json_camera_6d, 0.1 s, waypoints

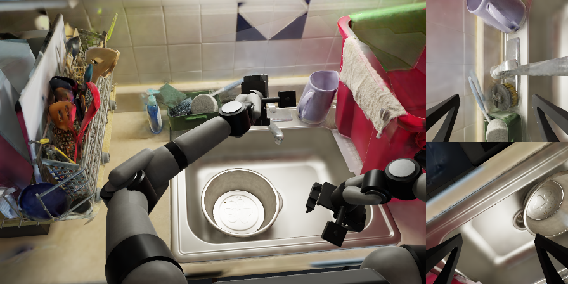R 283 189 867, -16 58 80, -89 -43 13, 89. L 142 -120 992, 39 -13 91, 6 99 12, 89. Camera 903, 0 -64 -77
{"right": {"position": [0.283, 0.189, 0.867], "rotation": [-0.420, 0.691, -0.588, -0.893, -0.430, 0.133], "gripper": 0.089}, "left": {"position": [0.142, -0.120, 0.992], "rotation": [0.920, -0.009, -0.391, 0.059, 0.991, 0.118], "gripper": 0.089}}

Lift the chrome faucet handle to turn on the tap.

{"right": {"position": [0.290, 0.186, 0.867], "rotation": [-0.401, 0.704, -0.586, -0.903, -0.412, 0.122], "gripper": 0.089}, "left": {"position": [0.148, -0.119, 0.999], "rotation": [0.914, -0.001, -0.405, 0.052, 0.992, 0.114], "gripper": 0.089}}
